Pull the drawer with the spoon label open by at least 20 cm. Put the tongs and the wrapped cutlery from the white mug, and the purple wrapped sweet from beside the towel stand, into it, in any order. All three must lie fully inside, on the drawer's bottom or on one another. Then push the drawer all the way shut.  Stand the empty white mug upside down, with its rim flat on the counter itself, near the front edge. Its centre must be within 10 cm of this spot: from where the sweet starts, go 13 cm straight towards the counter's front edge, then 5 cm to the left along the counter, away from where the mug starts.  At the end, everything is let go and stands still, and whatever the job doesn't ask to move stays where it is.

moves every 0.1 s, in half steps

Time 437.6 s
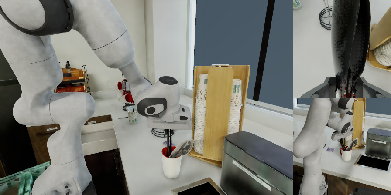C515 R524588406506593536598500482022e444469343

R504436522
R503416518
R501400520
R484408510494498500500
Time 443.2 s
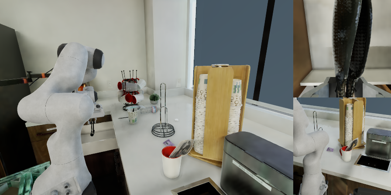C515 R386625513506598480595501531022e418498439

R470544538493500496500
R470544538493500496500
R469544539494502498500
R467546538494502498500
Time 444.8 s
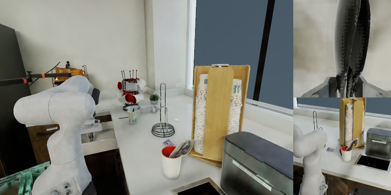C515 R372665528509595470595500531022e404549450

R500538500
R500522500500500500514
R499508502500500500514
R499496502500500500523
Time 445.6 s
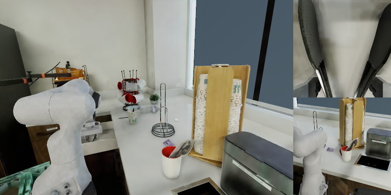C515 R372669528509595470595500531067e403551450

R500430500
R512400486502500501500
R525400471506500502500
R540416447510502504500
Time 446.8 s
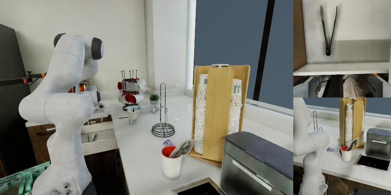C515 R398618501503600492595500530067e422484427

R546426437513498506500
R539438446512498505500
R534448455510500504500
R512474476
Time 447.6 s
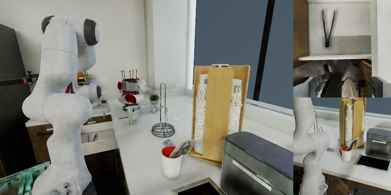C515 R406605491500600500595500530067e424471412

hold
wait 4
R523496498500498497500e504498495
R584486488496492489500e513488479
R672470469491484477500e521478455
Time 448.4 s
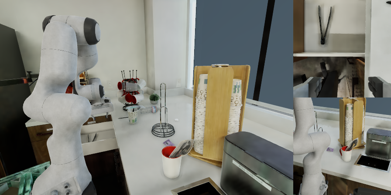C515 R418604489505600498594496535067e426470409

R745450437485480466500e525468429
R782436394476480461500e519466414
R793422344465480461500e510466403
R781410296455484466500e495470395
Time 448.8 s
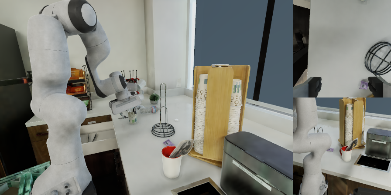C515 R477589463533592479584481551067e430464392

R652444370473492482500e491484437
R624442353471496488500e481488439
R630428298454496486500e471488430
R619432325467502490500e474490435
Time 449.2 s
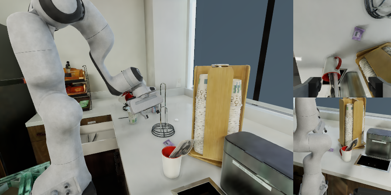C515 R510575425543579456581487557067e426461378

R575446348477498499500e468494446
R543452347463500500500e469498460
R560434306463508497500e459498446
R531460387486502501500e467500461
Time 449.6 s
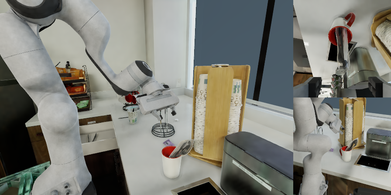C515 R521564392542567440582499557067e420460368

R498492475494500500500e491500492
R495504506
hold
hold
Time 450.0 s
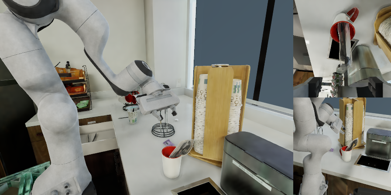C515 R521563391542566438582500557067e419460368

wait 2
R508522491500494500500
R517546480500486500500
R524564473500484500500
R525560471500484500500
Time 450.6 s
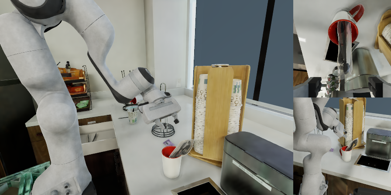C515 R524573387547566442577501564067e425460370

R527552478501484498500
R527554475501486498500
R528550471501490498500
R528540477
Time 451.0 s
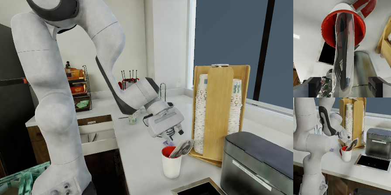C515 R530583382552566446571501570067e434462374

R523528483
R519520484
R515518486
R513516488
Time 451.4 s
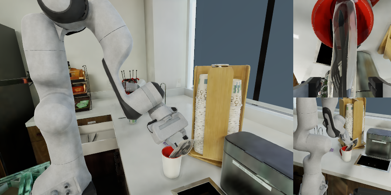C515 R533588378552566447571501570067e440463376

R511514491
R509510492
R508508491
R508510491
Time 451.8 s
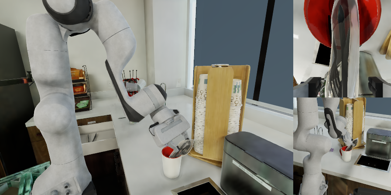C515 R535590377552566447571501570067e443464377

R509510492
R508508494
R504502498500498500495
R500500500500498500495
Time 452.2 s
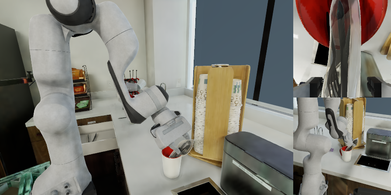C515 R536591376553566447571501571061e445465377

R498500499500500500493
R498500499500500500493
R498500499500500500495
R498500499500500500493
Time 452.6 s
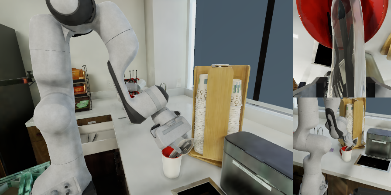C515 R536591376552566447571501571048e445465377

R500500500500500500493
R500500500500500500493
R500500500500500500493
R500500500500500500495
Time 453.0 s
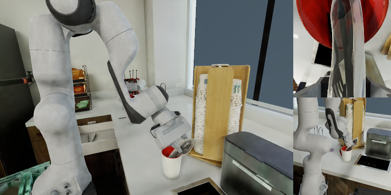C515 R536591376552566447571501571039e445465377

R500500500500500500493
R500500500500500500506
hold
hold
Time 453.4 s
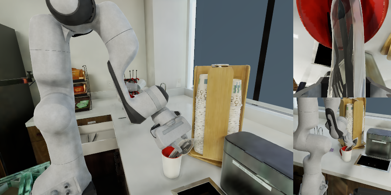C515 R536591376552566447571501571039e444464377

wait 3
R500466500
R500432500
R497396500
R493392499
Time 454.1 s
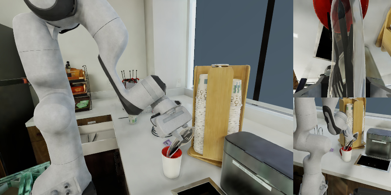C515 R536576376553566447570500571038e433462371

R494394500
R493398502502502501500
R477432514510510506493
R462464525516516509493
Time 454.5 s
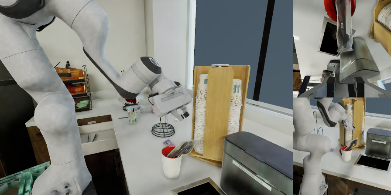C515 R534558378550570449574497568021e417460364

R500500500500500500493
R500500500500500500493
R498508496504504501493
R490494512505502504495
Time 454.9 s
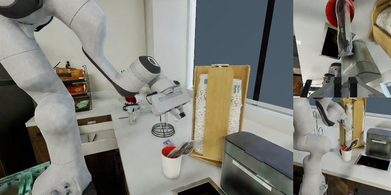C515 R532558379548572449575497567006e416461363

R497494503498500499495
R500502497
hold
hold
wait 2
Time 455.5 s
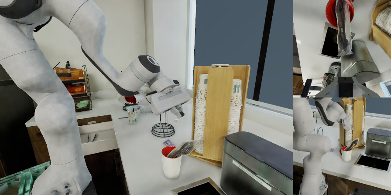C515 R532558379548571449575497567000e416461363

R498528509499500502517
R496554517500500503517
R493572523500498503528
R496566523499498502517
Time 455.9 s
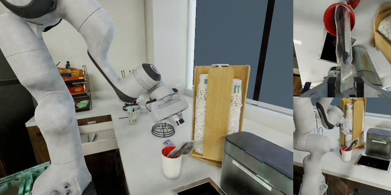C515 R531569382547572449574499567029e424460368

R494560522499498502527
R494564522499498502517
R506560508499498502518
R515552495500500500508
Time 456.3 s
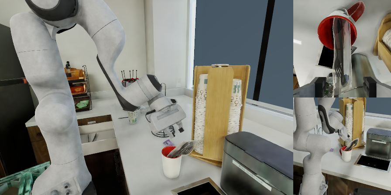C515 R531582385546572449573501568055e434462373

R516536490500500500506
R515526489
R513518488
R515518486
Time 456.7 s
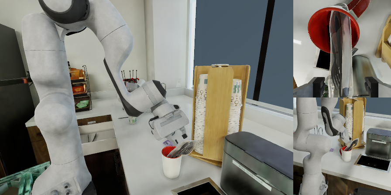C515 R534587382546572449573501568057e441463376

R512514486
R507508495
R505506497
R505508494
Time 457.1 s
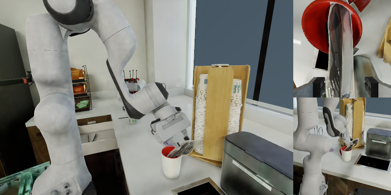C515 R535589381546572449573501568057e443464377

R508510491
R508510491
R508508494
R505504497501500498495
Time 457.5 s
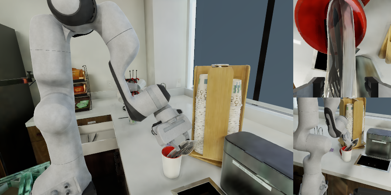C515 R536591380547572449573501568056e446465378

R503500500501500498495
R501498498500500500492
R498500499500500500492
R498500499500500500492
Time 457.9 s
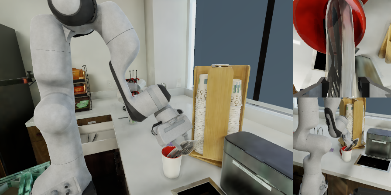C515 R537592380547572449573500568037e446465378

R498500499500500500492
R500498500500500500495
R500498500500500500492
R500498500500500500492
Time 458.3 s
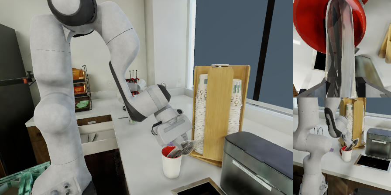C515 R537591380547572449573500568024e446465378

R500500500500500500492
R500500500500500500492
R500500500500500500495
R500500500500500500495
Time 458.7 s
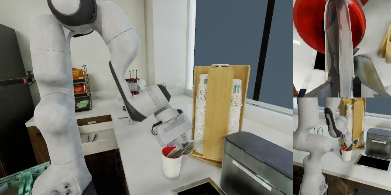C515 R537591380547572449573500568018e446465378

R500500500500500500506
hold
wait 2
R500472500
R500446500
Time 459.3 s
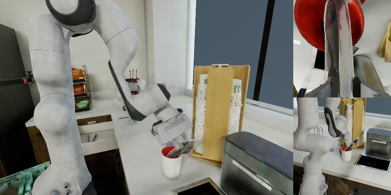C515 R537588380547572449573500568017e443464376

R497412500
R494404500
R496396502
R499390502
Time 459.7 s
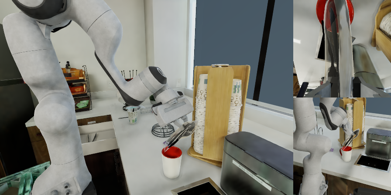C515 R537567379547572450573500568017e427461369

R482412511505506504500
R469436521512514508500
R460474528516516509500
R463490524515516507500
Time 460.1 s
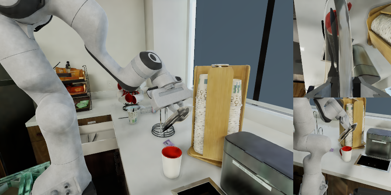C515 R531556384540579453579497561017e416461363

R469502518512512505500
R476500516509510505500
R485498511506506502500
R488498508504506501500
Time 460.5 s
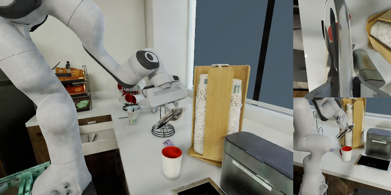C515 R527557386535583455583495556017e414461362

R488500508504506501500
R485498511506506502500
R487498509506506502500
R487498509504506501500
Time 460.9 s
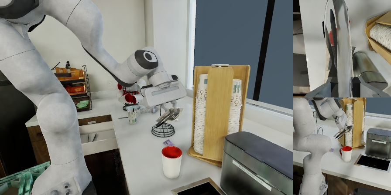C515 R524557388532585458585494552016e413461361

R485498508503506503500
R490498505
R497496503
hold
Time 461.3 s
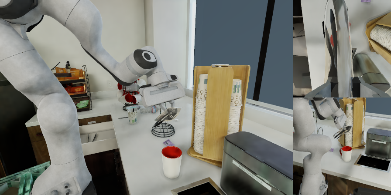C515 R523557389530586458586494550016e412461361

hold
R497502521503500500500e505500504
R482516582511496499500e515498513
R454536664520492499500e530496529
R412558728527492502500e545494546
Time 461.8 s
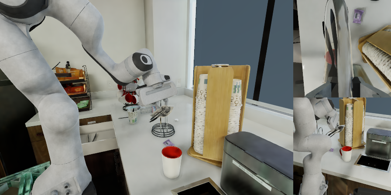C515 R515562412532590469584488553016e415461364

R361570758530492508500e546496560
R309574761532494515500e536498571
R254578739530498521500e523502581
R346546626517500514500e509502548
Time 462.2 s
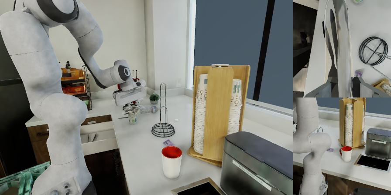C515 R473577462523597490583486554016e421461378

R333544596513502516500e500504545
R283552592517504523500e494508553
R297548579510500519500e492508549
R317540537504504517500e487508542
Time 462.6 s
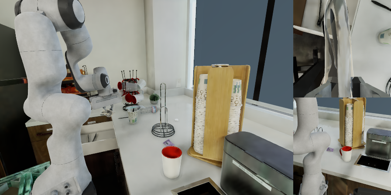C515 R434586478510599498585492552016e419462388

R353530521506508518500e487508534
R287544514503502521506e479512545
R361528499498504511500e484508528
R483504504e498502506
